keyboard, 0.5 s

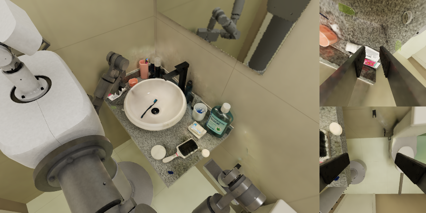R 264 828 186, 18 97 16, 59 2 -81, 94. L -272 863 766, -9 99 14, -35 10 -93, 27. Camera 955, 0 80 60, 100 0 0

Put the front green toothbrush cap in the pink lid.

L> a33 f31 s60 k6 q14 l5 z5
